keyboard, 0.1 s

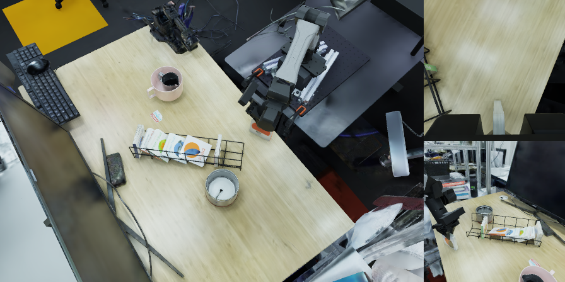R 184 1171 657, -38 90 22, 51 0 86, 10. Camera 1245, 0 89 45, 100 0 0

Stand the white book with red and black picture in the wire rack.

> a1 r14 s2 k2 q2 j1 x10
